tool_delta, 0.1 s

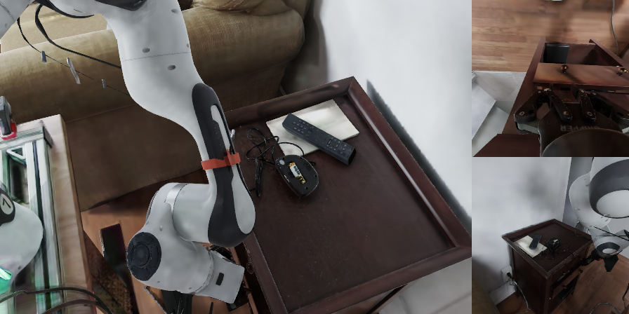R 13 889 261, 44 89 14, -34 2 94, 50. Camera 1026, 0 83 55, 100 0 0

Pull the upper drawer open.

R480510484497501500505
